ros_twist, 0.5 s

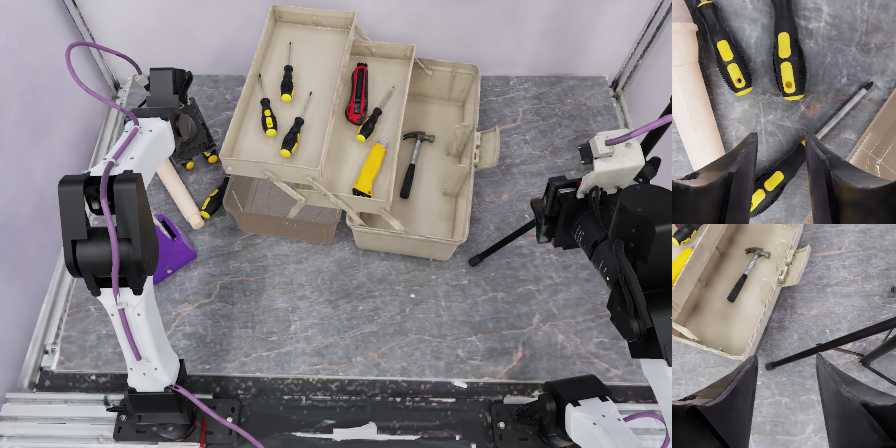R 248 -255 306, 92 17 -34, 18 -98 0, 46. L 497 328 89, 59 12 -80, 39 -91 15, 33. Camera -169 17 962, 50 3 -87, 2 -100 -3

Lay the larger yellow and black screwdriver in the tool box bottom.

right_twist: {linear: {x: 0.000, y: 0.000, z: 0.000}, angular: {x: 0.00, y: 0.00, z: 0.00}}
right_gripper: {position: 0.046}
left_twist: {linear: {x: 0.011, y: -0.007, z: -0.033}, angular: {x: 0.05, y: 0.06, z: 0.10}}
left_gripper: {position: 0.032}
